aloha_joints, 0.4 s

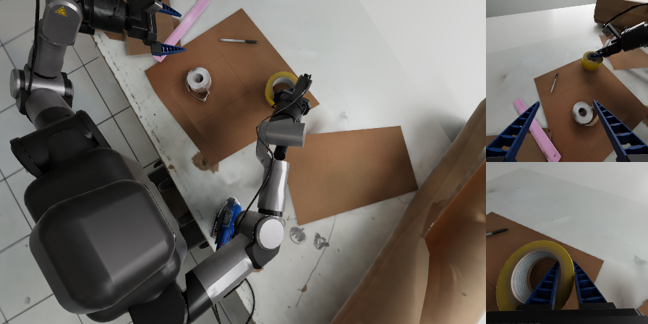R joints -78 -15 57 -52 134 -42 114, 602 114 62, 59 42 -68, 57 -82 -1, 26. L joints 16 52 54 -121 -86 -77 -67, 345 412 222, 76 -32 -57, -38 -92 1, 101. Camera 285 -51 933, 4 6 -100, 86 -51 0
[0.277, 0.910, 0.946, -2.107, -1.494, -1.349, -1.163, 1.00, -1.353, -0.255, 1.000, -0.900, 2.342, -0.736, 1.990, 0.26]

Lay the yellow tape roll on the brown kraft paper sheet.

[0.277, 0.910, 0.946, -2.107, -1.494, -1.349, -1.163, 1.00, -1.359, -0.249, 1.007, -0.887, 2.351, -0.734, 1.998, 0.00]
